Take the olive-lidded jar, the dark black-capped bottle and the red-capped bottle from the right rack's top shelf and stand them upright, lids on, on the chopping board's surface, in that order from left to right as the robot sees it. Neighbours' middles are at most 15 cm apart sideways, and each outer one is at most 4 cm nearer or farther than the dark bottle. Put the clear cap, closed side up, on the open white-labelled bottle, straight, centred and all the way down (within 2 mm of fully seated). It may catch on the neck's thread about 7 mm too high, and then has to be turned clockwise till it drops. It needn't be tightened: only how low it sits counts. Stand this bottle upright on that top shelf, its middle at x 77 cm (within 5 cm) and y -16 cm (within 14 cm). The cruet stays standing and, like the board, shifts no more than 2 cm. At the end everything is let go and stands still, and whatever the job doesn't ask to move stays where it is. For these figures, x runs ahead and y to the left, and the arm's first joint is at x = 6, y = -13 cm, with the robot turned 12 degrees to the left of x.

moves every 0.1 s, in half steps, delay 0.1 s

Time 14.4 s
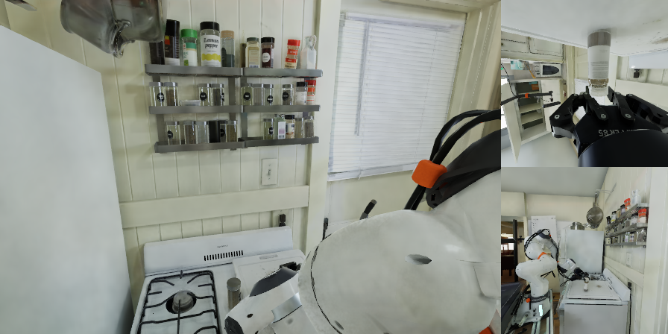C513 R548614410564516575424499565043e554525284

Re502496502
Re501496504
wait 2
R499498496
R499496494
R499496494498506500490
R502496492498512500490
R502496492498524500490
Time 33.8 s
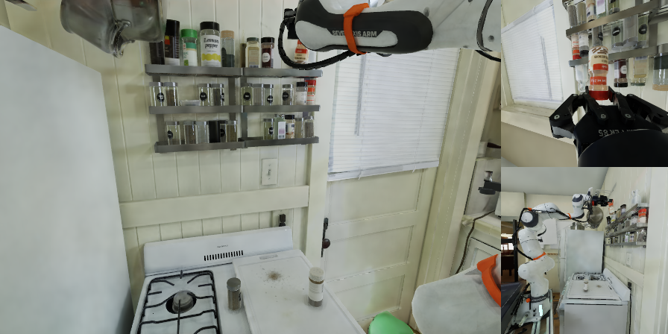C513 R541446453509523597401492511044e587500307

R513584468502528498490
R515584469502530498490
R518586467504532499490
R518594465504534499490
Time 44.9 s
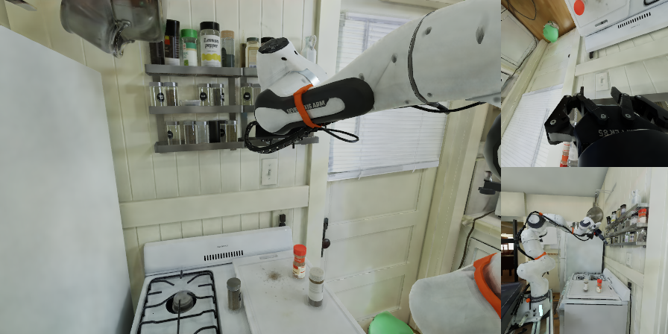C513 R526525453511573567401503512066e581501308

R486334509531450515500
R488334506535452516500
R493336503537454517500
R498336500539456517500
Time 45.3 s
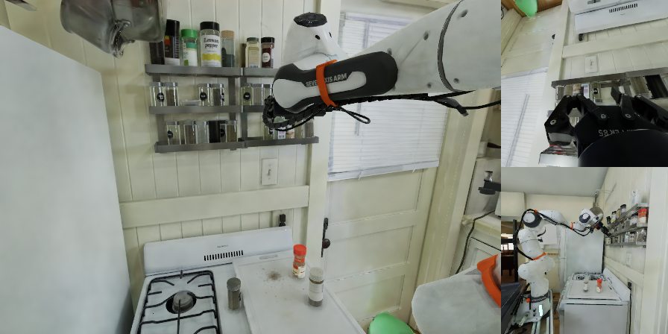C513 R526507459489564576401497489066e588500308

R500338498541456518500
R500338498543456518500
R502338498543454518500
R504340501543454518500
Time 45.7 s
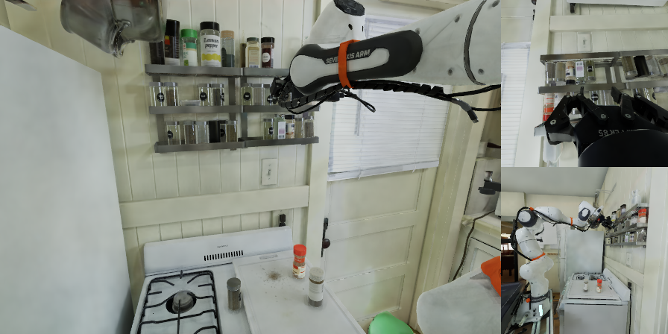C513 R527490462469549581406495467066e595499310

R505332503543456518500
R505324507543456518500
R502352498533470516500
R499338504533472516500
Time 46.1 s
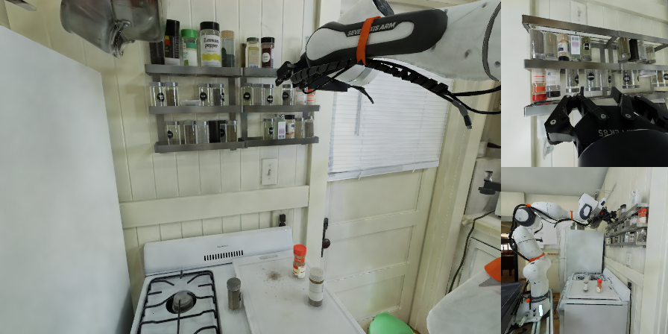C513 R528476466450535579415497447066e602498316

R495318511533472518500e518494564
R497338503527478516500
R493328513522484513500
R486324517516490512500
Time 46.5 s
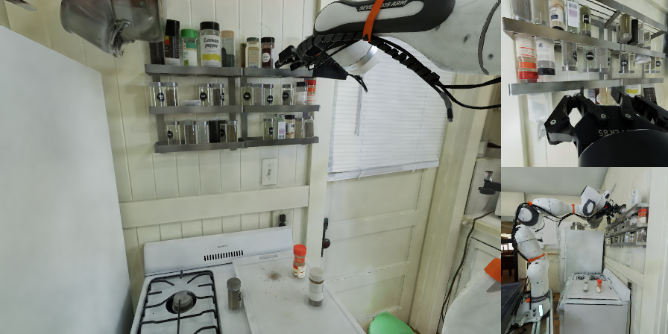C513 R526462470441526576421499439066e603497324

R488344508514492511500
R490352506512494511500
R493362503510496510500
R501382494508496510500
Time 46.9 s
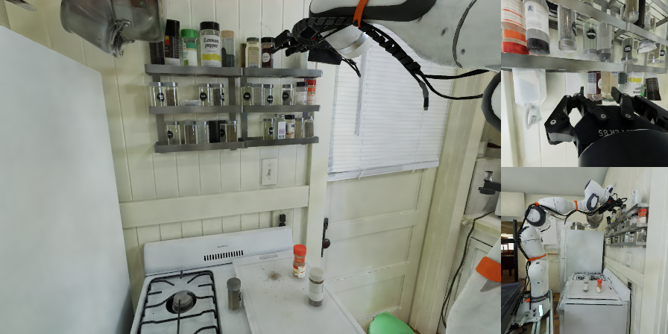C513 R522450475439524576422502437066e598497332

R507398485508498512500
R516414477506498512500
R519424471505498513500
R524428468505498513500
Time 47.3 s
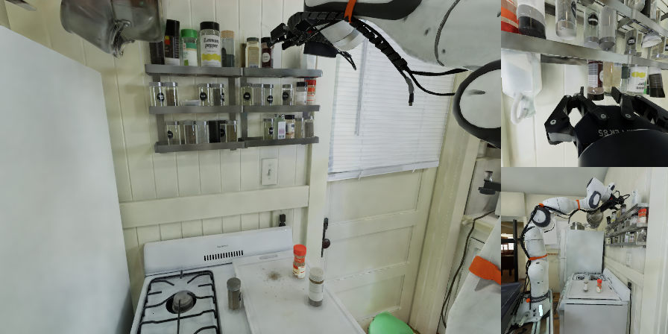C513 R520446477439524576422502437066e595497337

R524430467505498513500
R522442468504498511500
R514464474501498506500
R508484483
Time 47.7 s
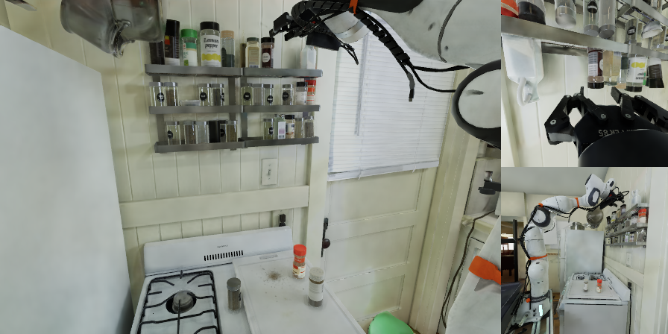C513 R523437474438519576423500437066e595497337

R504498493
R500506500
R500508502
R500508502
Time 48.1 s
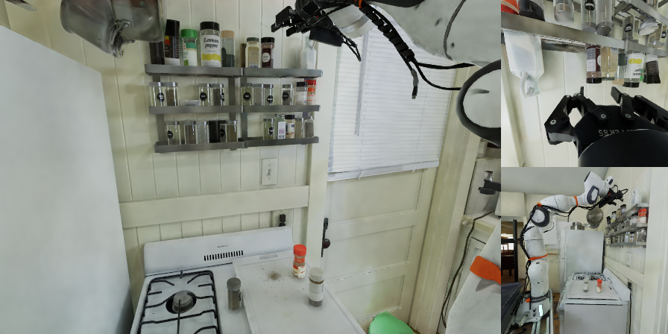C513 R523436473437519576423499436066e596497336

R500508502
R500506502
hold
hold
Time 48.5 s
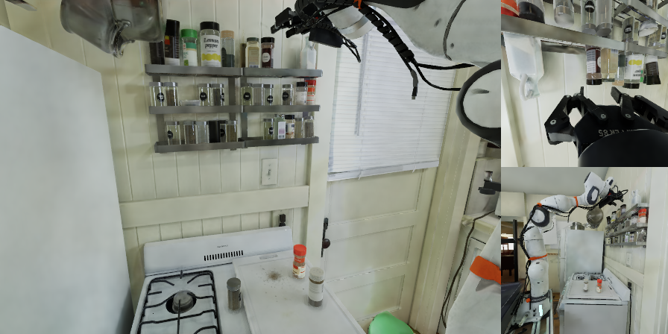C513 R523437473437519575423499436066e596497336

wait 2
R490504516502498500500
R476510533
R462516551502494500500
R452516565504494499500
R451508569507496497500
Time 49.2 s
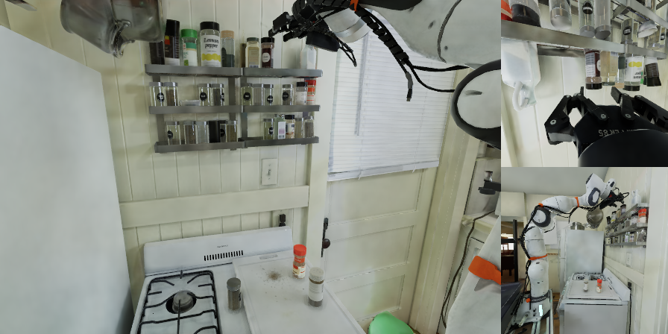C513 R520441477435520574425497434066e594498339

R452500567507496497500
R460490550509498498500
R469486538508498500500
R478482524506498499500
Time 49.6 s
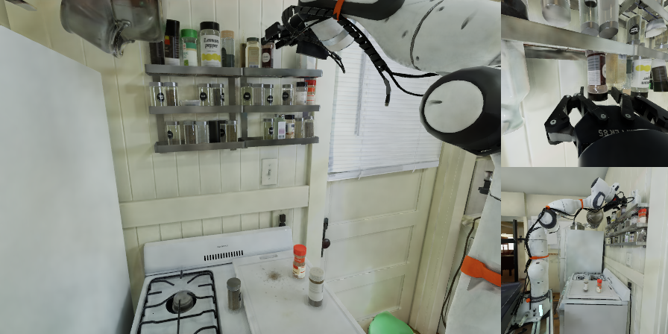C513 R514444484435520573425497434066e589499345

R486482515506500499500
R491484510507500497500
R494486507507500497500
R494490507
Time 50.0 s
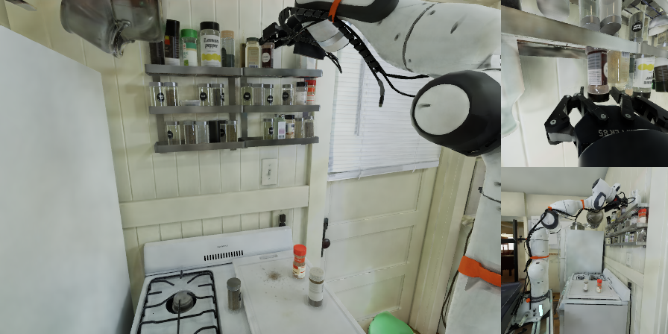C513 R514443485435520573425498434066e588499347

R494490507
R497494505
R497494505
R497494505504500499460
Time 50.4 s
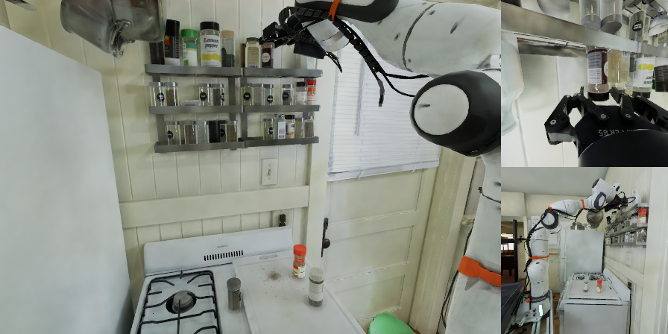C513 R514442485435519573425498434066e588499347

R497494505504500499460
R495494505504500499460
R495494505502500498460
R495494503502500500460
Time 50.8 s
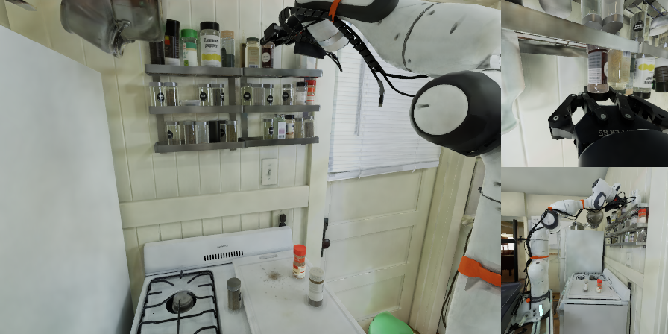C513 R514442485435519573425500434049e588499347

R498496502502500500460
R498496500502500500460
R500496498
R500496498
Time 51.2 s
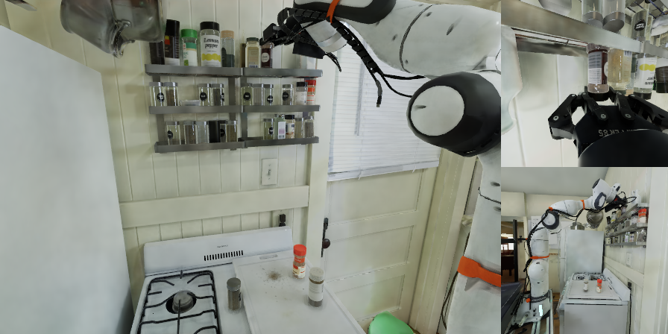C513 R513442486435519574425500434049e587500348

hold
hold
R500484500
R500468500
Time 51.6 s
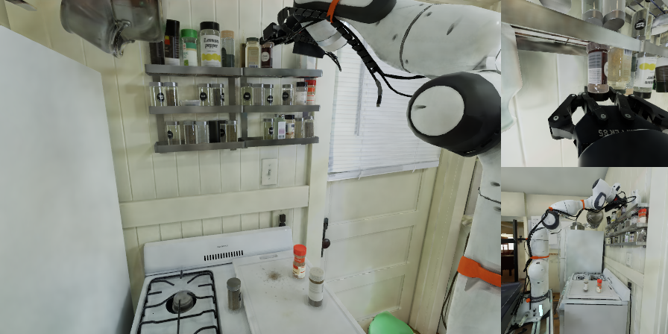C513 R513441486435518574425500434049e587500348

R500454500
R498448500
R499464504
R501480506494500501490
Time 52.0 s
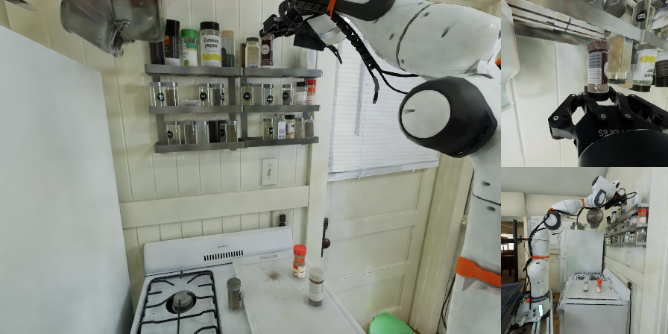C513 R513434484434517574426502433049e585501351

R502496511494500501490
R504504509494502501490
R505506507494502501490
R505506503492502500490
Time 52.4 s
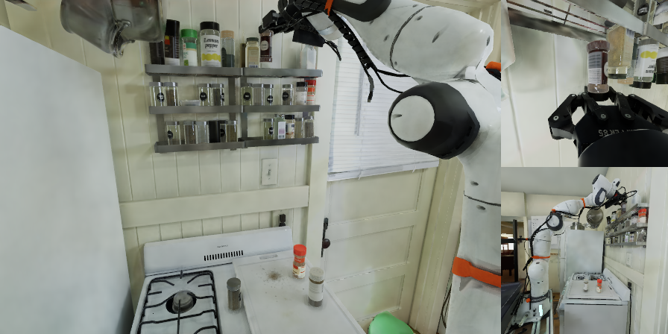C513 R512433485434517574426502433049e584502354

R508506502494500501490
R506502501
hold
hold
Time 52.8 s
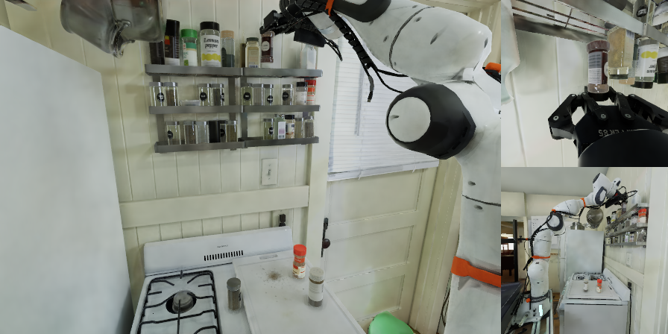C513 R514433486435518573425500434049e584502355

R496502499
R496502499
hold
hold
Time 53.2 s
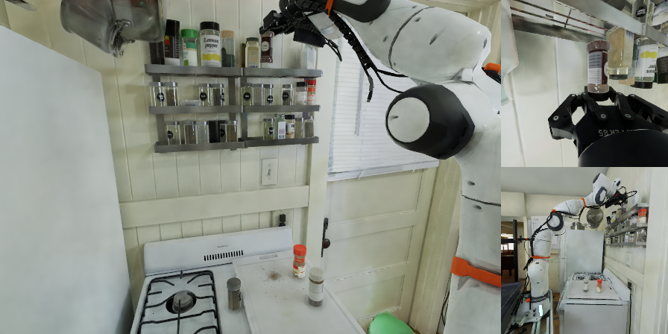C513 R513433486434519573426500433049e584502354

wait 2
R511490480
R521480462500502500490
R535482436500506500490
R546490416498510498490
R551502403498512498490
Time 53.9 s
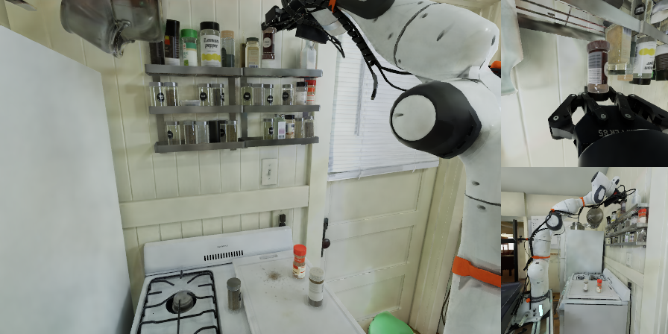C513 R516429481436518575424500435049e586501350

R549518392498514500490
R546534389498516500490
R542546388498516500490
R533546411498512498490
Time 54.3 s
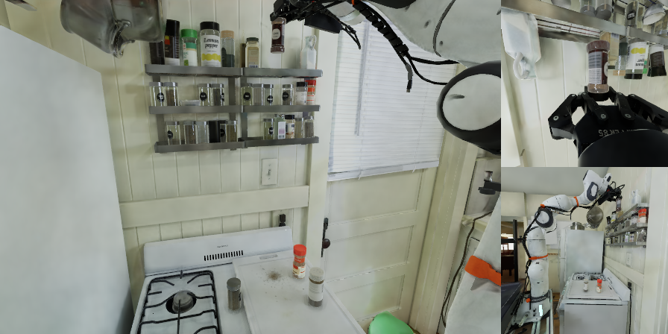C513 R523428468443518580419499442049e594497337

R514568429498512498490
R496586448498516498490
R481602457500518498490
R483584467500514498490
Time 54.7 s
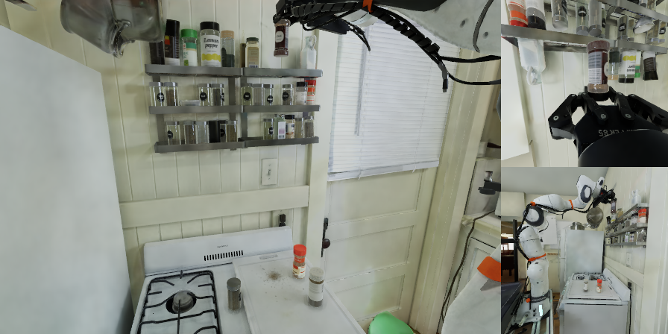C513 R522436460448520583415498447049e600497325

R480582473502512498490
R480580479502514498490
R473586484502514498490
R479572485502512498490
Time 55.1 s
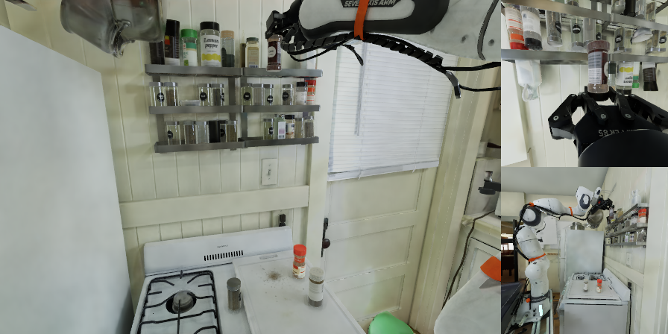C513 R516447458453521586412498452049e599497320

R474572486504512499490
R474574486504514499490
R469580485504514499490
R477566483504512499490
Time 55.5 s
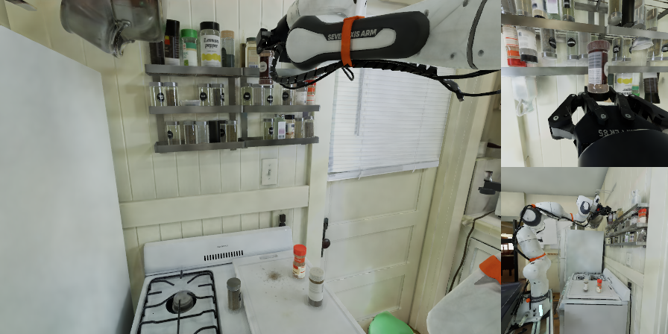C513 R509458459458521588410498457049e596498317

R480570481504512499490
R484574478504514499490
R483582478504516499490
R489568477505514497490
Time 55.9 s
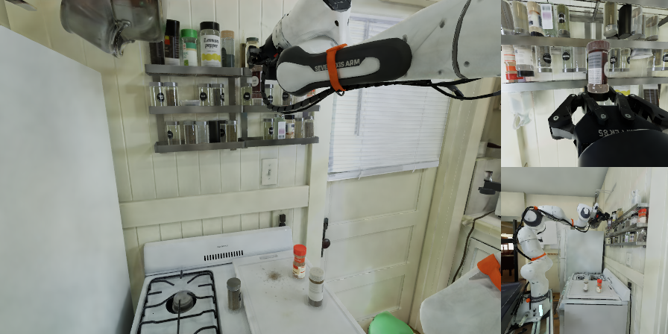C513 R504468458463522590407498463049e591498314

R494572474505514497490
R498576473507516497490
R498586471506520499490
R502570472507516497490
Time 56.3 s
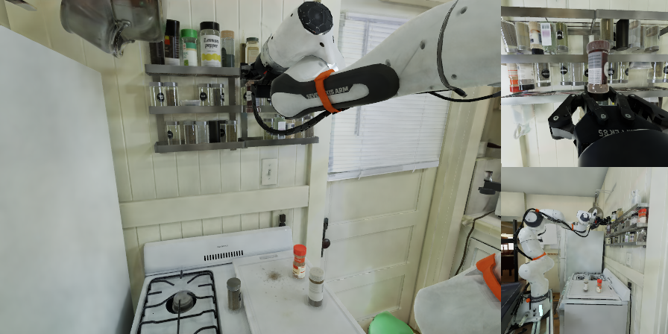C513 R500480457469523592405498469049e586500309

R507574469507518497490
R512574466507518497490
R512584466507520497490
R513568468507518497490
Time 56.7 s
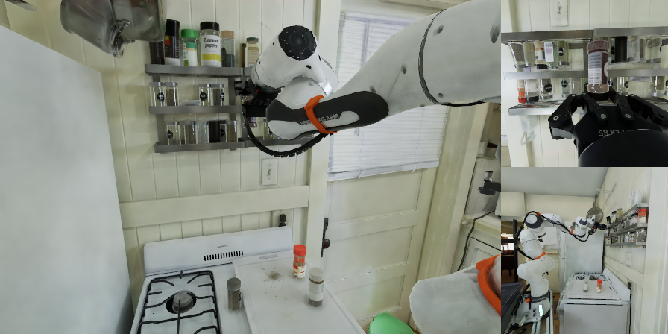C513 R498492454477524594403497477049e579503303

R518568467509518496490
R522570466509520496490
R524580465509522496490
R524564468509518496490
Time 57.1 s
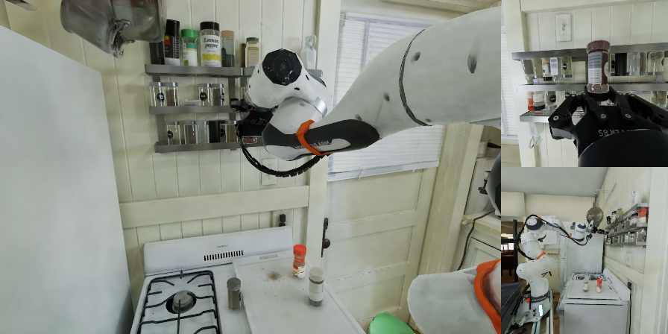C513 R498504451484525596401498485049e572508296

R528564465509520496490
R533566464509522498490
R535576463509524498490
R532560466509520498490e464556441
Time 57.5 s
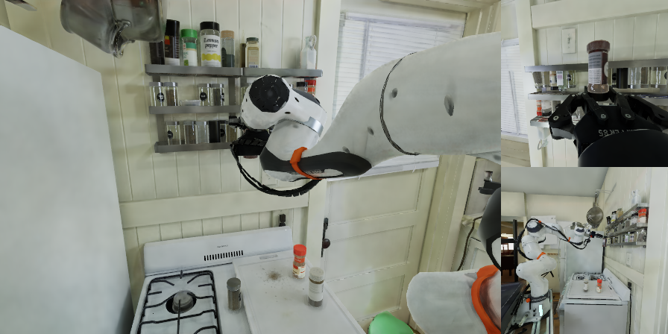C513 R499516448492525597400498492049e566513290

R537560465509522496490e467560439
R541562464509522496490
R541570462509524496490
R536552467509520496490
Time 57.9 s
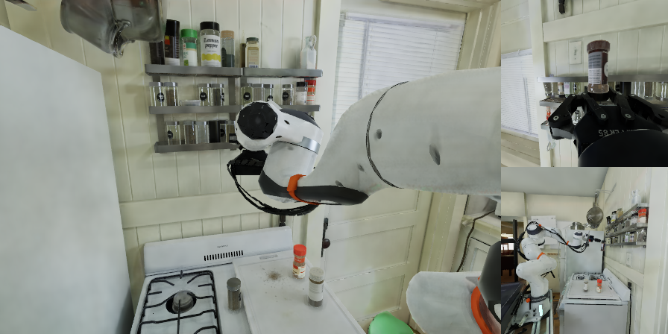C513 R502528444501525597400498501049e562519284

R539554466511522496490
R541556466511522496490
R543566463509524496490
R538550468509520498490
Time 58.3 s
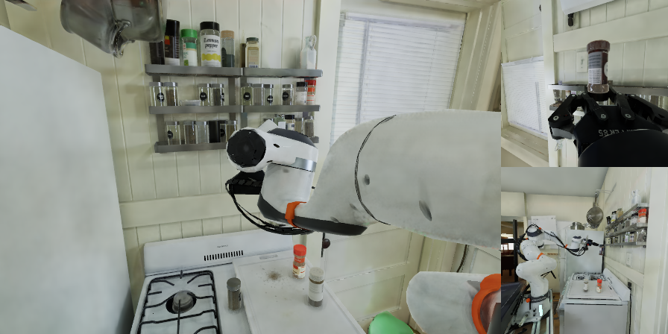C513 R505539440510525596401499511049e559525279

R538552468509520498490
R541556466508520500490
R541566462508522500490
R534550467509518498490
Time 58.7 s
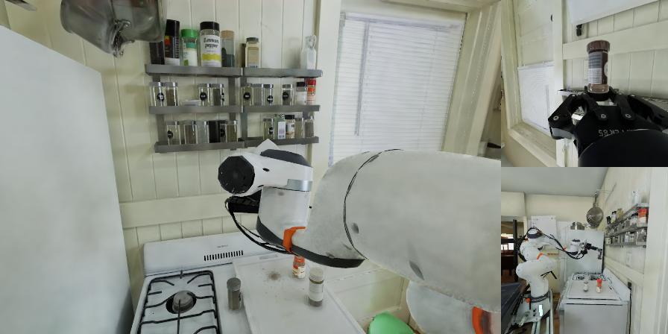C513 R509550437520525595402500520049e557531275

R535550465509518498490
R537554463509520498490
R538566459506522499490
R533550464506518499490
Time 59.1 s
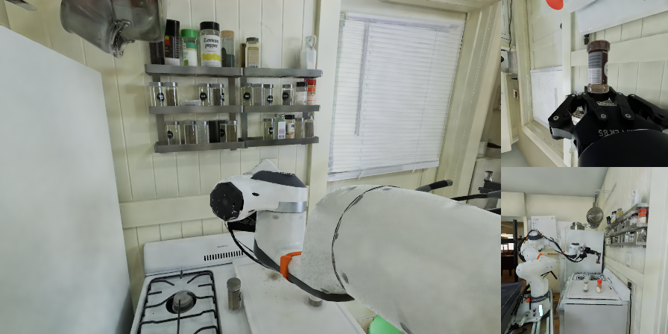C513 R512562433529524593404500530049e555536273

R533550464508518500490
R535554463508518500490
R536566461506520499490
R530548466507516497490
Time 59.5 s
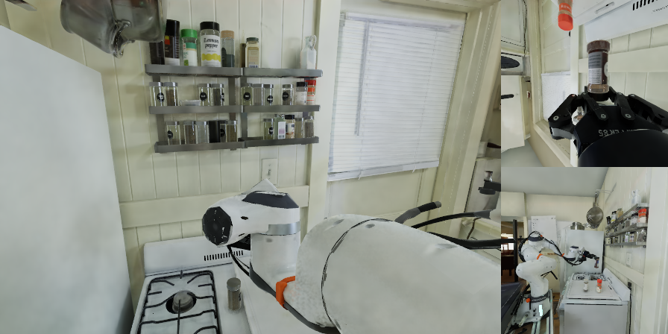C513 R516573429537524590408500538049e554540271

R529550472509514498490
R530554478508514500490
R533568481508514500490
R529550488507512497490
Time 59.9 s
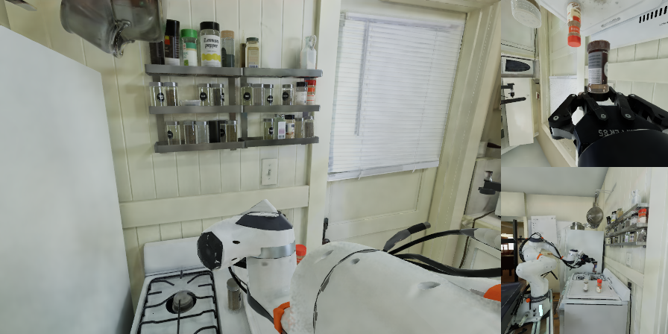C513 R518584425543524587411500545049e552543270

R527552498509510498490
R525556506509508498490
R524568510506506499490
R521550509507504497490
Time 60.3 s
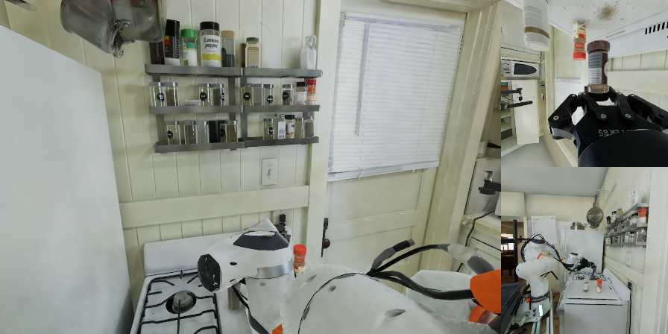C513 R522596424548524585413501549049e549546271

R517552516508502500490e470556497
R512552519508498500490e470560497
R511554523508496500490
R510538521509496498490
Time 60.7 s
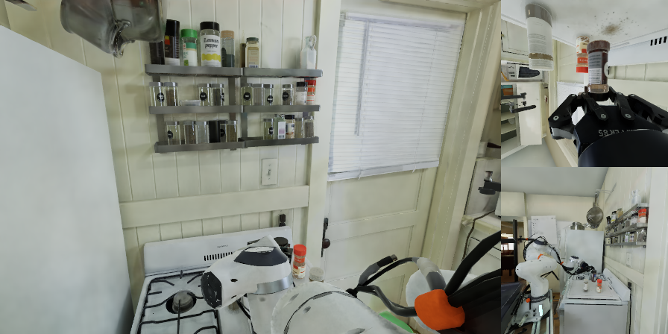C513 R524607426549524584414501551049e545550272

R508528520509496498490
R504520517506496499490
R503518515506496499490
R501514515506496499490
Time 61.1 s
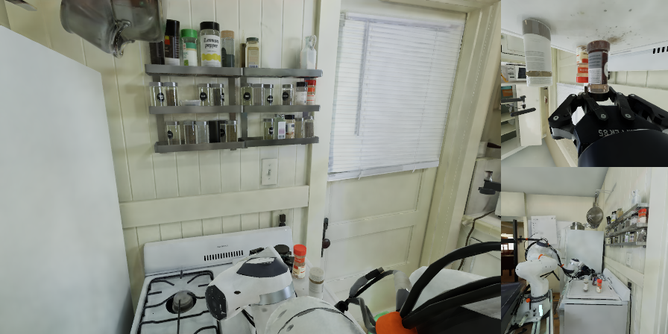C513 R525613428549523584414501551049e541554274

R499510512506496499490
R496508509506496499490
R494506509506496499490
R494502509506496501490
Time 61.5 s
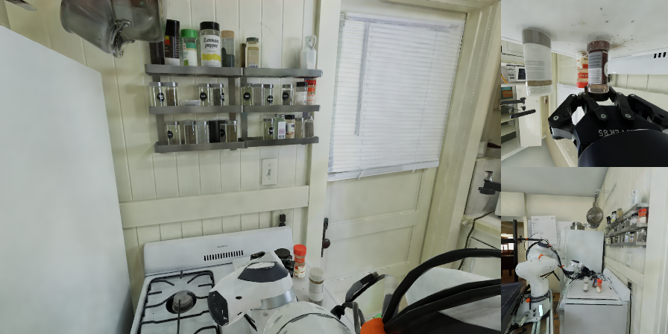C513 R526617428550523584414501551049e540555274

R494500509506496501490
R496502509506496499490
R494502507506496499490
R496502507506496499490
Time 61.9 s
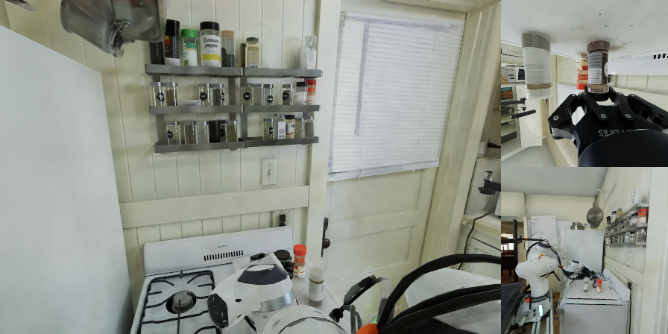C513 R526617428549523584414501551049e540557274

R496502507
R496502507
R497502505
R497502505
